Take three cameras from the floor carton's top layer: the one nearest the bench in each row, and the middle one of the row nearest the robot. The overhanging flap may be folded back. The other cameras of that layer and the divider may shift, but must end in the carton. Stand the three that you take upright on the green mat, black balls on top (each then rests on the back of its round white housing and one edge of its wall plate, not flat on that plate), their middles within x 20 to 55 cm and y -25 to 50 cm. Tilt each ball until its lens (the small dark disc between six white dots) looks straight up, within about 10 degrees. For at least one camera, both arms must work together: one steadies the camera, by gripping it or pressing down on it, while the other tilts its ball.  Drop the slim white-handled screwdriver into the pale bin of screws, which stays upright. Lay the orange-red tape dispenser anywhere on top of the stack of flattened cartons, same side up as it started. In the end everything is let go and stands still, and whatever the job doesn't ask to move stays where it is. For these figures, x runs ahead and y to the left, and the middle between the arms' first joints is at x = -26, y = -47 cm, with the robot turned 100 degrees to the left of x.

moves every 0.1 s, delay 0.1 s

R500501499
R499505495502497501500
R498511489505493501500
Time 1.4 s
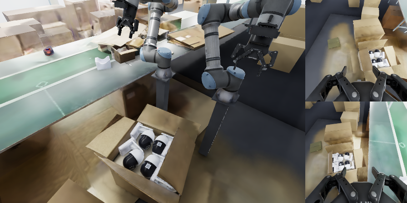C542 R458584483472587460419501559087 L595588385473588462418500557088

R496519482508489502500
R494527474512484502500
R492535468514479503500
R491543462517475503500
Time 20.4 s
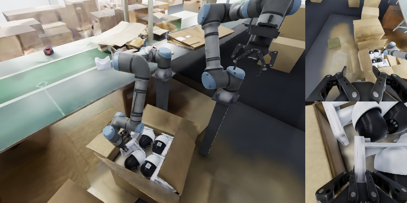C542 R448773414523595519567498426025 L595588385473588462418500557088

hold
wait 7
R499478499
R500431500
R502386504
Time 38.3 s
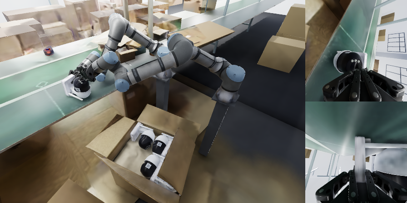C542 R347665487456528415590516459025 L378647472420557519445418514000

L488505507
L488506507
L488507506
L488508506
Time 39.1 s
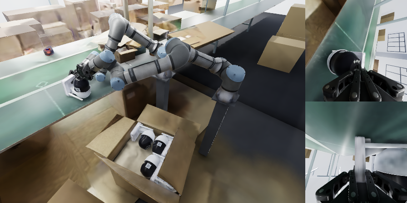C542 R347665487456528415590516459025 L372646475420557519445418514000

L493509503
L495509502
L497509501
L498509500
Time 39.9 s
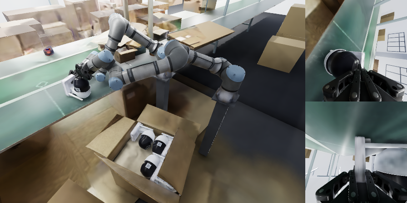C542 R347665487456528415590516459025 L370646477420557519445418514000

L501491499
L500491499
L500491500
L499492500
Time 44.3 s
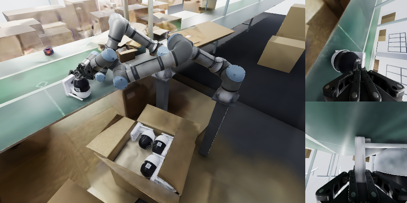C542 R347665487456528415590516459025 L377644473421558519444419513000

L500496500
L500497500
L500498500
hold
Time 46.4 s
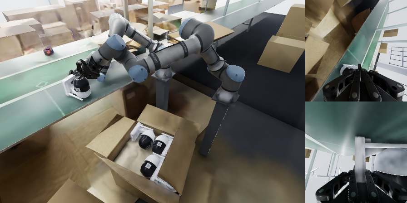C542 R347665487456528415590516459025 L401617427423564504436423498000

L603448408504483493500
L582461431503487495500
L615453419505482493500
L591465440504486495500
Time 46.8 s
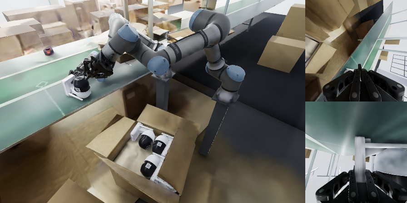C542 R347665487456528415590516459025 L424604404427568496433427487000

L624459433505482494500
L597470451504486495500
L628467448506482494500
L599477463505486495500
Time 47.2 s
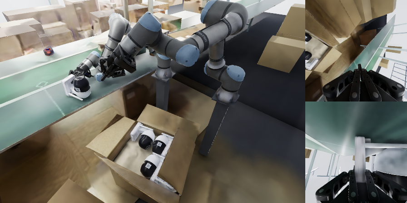C542 R347665487456528415590516459025 L450594389431572489432431476000

L627477465506482494500
L597484476505486496500
L621486480506482495500
L637490488507480494500
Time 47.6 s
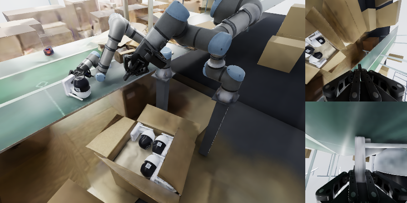C542 R347665487456528415590516459025 L474589382436575484433435465000

L613494493506483495500
L621499501507482495500
L619505509507481495500
L617511516508481496500
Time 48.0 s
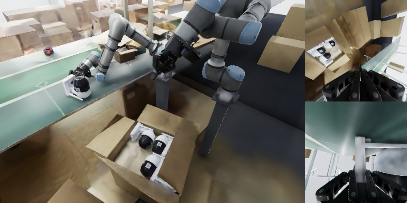C542 R347665487456528415590516459025 L503587379442578478436439452000

L608515520507482496500
L589516521507484497500
L565515518505488498500
L541511513504492499500
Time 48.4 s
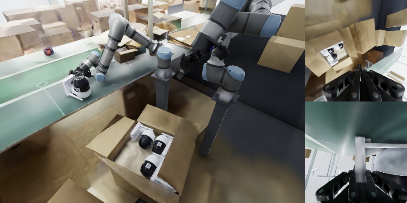C542 R347665487456528415590516459025 L529589383448581474442444440000

L524508508502496499500
L512505504
L506503502
L503502501
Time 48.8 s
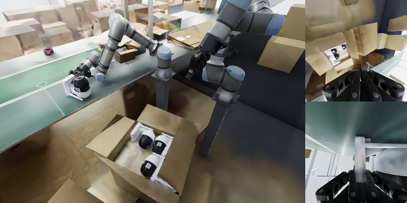C542 R347665487456528415590516459025 L536590385450582473445446436000

L501502500
L501502500
hold
hold
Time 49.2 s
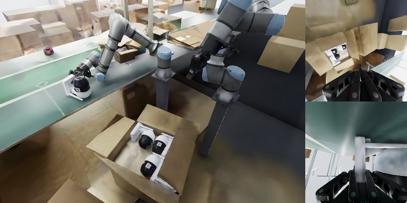C542 R347665487456528415590516459025 L537591385450583474445446436000

hold
hold
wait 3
R501502500500501500519
R501502500500501500519
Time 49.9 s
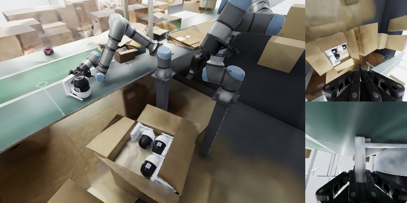C542 R347665487456528415590516459025 L537591385450583474445446436000

R500502500500501500519
R500502500500501500519
R500502499500500499519
R501500499500500500505
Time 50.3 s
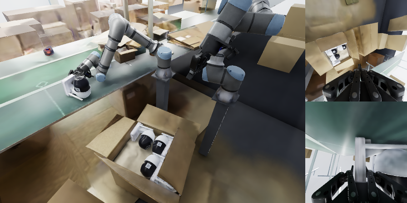C542 R347665487455528415589516458041 L537591385450583474445446436000

hold
hold
hold
hold
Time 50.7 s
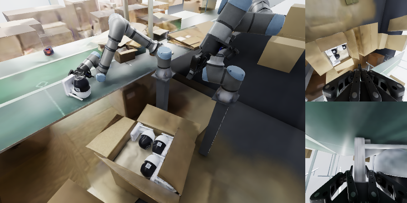C542 R347665487455528415589516458044 L537591385450583474445446436000

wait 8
R505479507
R516443520
R524426527500499500500
R522435525
R517454518
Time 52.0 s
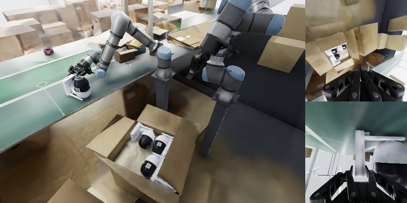C542 R349655490455528415589516458044 L537591385450583474445446436000

R511474511
R506488506
R502495503
R500501500
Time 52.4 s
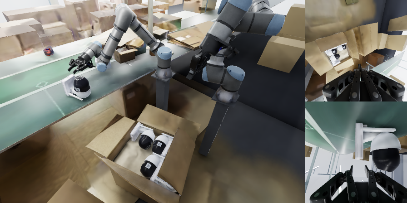C542 R353645494456528415590516459044 L537591385450583474445446436000

R498504499
R498505498
R498505498
R498505498
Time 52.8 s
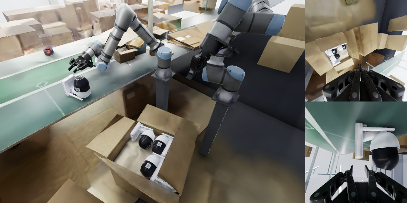C542 R353645494456528415590516459044 L537591385450583474445446436000

R498504498
R499502498
hold
hold
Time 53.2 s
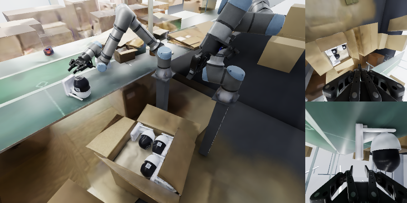C542 R353646494456528415590516459044 L537591385450583474445446436000

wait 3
R504494493500500498500
R515481475501499493500
R534465450503498487500
R558450427506498481500
R584441414509497476500
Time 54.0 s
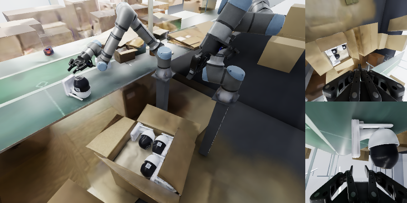C542 R356642488458531415591512459044 L537591385450583474445446436000

R573453430508498480500
R589456435511498480500
R598463445512498481500
R600470455513498482500
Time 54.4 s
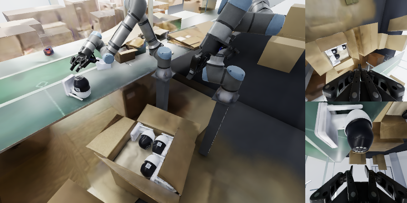C542 R374630470466544417592498462044 L537591385450583474445446436000

R587478467511498485500
R562487480508498490500
R538493490505499494500
R520497495503500497500
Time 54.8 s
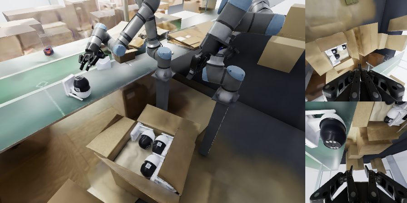C542 R396623460474555421592489463044 L537591385450583474445446436000

R510499498
R505500499
R502500500
hold
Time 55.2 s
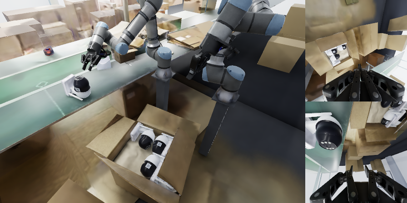C542 R398623459475557422592489463044 L537591385450583474445446436000

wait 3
R500508496501499498500
R502530484505499493500
R507564468512498486500
R517603450520498477500
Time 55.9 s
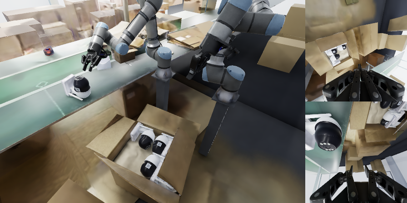C542 R399625458476558422592487462044 L537591385450583474445446436000

R516592456518498480500
R530623448526497475500
R526595461520498482500
R543627456529497477500
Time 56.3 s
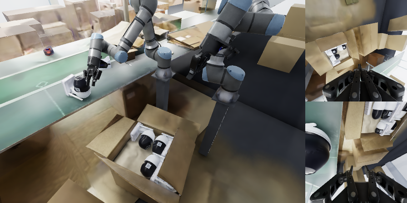C542 R402649447489573433589477461044 L537591385450583474445446436000

R536599468523497483500
R557632467534496479500
R546603477527497484500
R568633482537495482500
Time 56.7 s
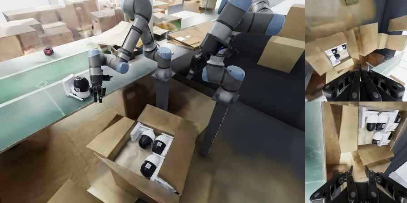C542 R412676438505587450586471458044 L537591385450583474445446436000

R554603489529496487500
R574627498539494485500
R558597501530495489500
R575615513539492489500
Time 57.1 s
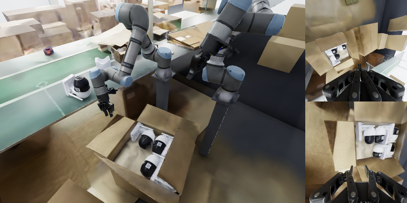C542 R427704435518595476584472453044 L537591385450583474445446436000

R558587513530494492500
R571600525537491493500
R576602536541490495500
R561581532534491496500
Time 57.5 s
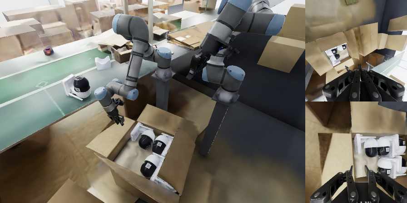C542 R445731438527596509585480451044 L537591385450583474445446436000

R560577538535490498500
R551564538531490499500
R541551533525492500500
R528535524518494500500
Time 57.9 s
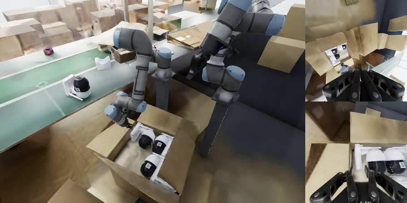C542 R458747446528590534588491453044 L537591385450583474445446436000

R517521515511496500500
R509512508506498500500
R504506504
R502503502
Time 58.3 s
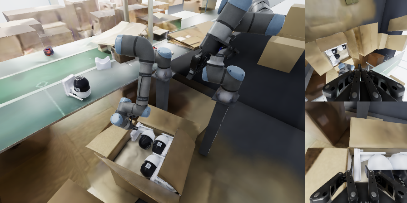C542 R463754451526585546590496456044 L537591385450583474445446436000

R501502501
hold
hold
hold
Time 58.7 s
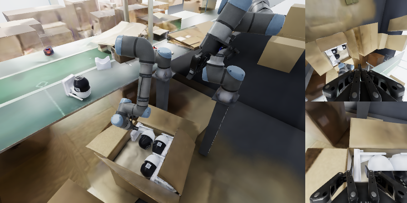C542 R463754451526584547590496456044 L537591385450583474445446436000

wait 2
R499513499
R499539499501500502500
R500553500
R500547500
R500534501
R500520501
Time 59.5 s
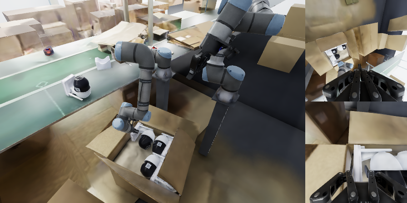C542 R463764451525584547590498456044 L537591385450583474445446436000

R500510500
R500504500
hold
hold
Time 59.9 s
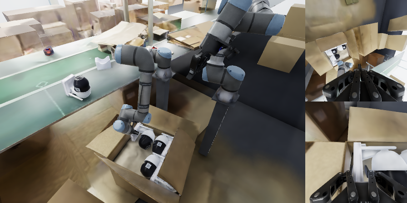C542 R463768451525584548590498456044 L537591385450583474445446436000

hold
hold
R500500500500500500460
R500500500500500500460
R500500500500500500460
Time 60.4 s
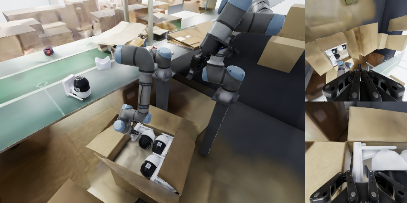C542 R463768451525584548590498456044 L537591385450583474445446436000

hold
R500500500500500500463
R501500500500500500475
R501500500500500500475
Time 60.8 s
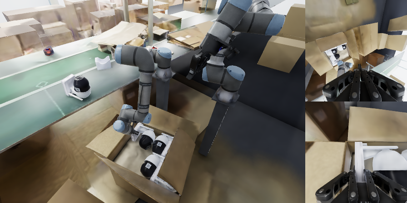C542 R463768451524584548590499456025 L537591385450583474445446436000

R501500500500500500475
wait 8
R499478498
R498431496
R499386497
R499396498
R501400502
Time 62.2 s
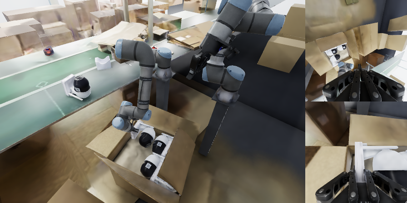C542 R463755450524584548590499456025 L537591385450583474445446436000

R501432504
R501457503
R501476502
R500488501
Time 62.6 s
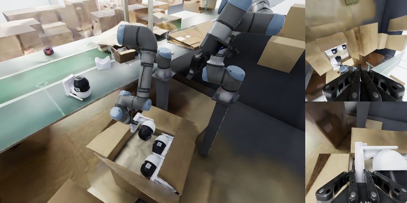C542 R463737451524584548590499456025 L537591385450583474445446436000

R500494500
R500497500
hold
hold
